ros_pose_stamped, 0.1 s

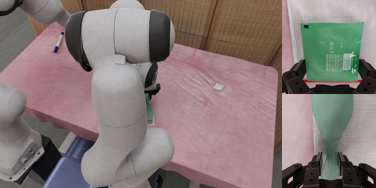R 406 -151 43, 0 -1 -100, -44 90 0, 24. L 456 53 36, -1 -1 -100, -89 -45 2, 81. Camera -217 -372 943, 56 22 -80, 37 -93 0
right_pose: {position: {x: 0.4058, y: -0.1507, z: 0.0433}, orientation: {x: 0.227, y: -0.974, z: 0.003, w: 0.003}}
right_gripper: {position: 0.0244}
left_pose: {position: {x: 0.4555, y: 0.0528, z: 0.0359}, orientation: {x: 0.852, y: -0.523, z: -0.004, w: 0.007}}
left_gripper: {position: 0.0810}

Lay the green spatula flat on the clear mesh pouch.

right_pose: {position: {x: 0.4039, y: -0.1484, z: 0.0372}, orientation: {x: 0.225, y: -0.974, z: 0.002, w: 0.002}}
right_gripper: {position: 0.0099}
left_pose: {position: {x: 0.4573, y: 0.0493, z: 0.0290}, orientation: {x: 0.850, y: -0.526, z: -0.001, w: 0.002}}
left_gripper: {position: 0.0680}
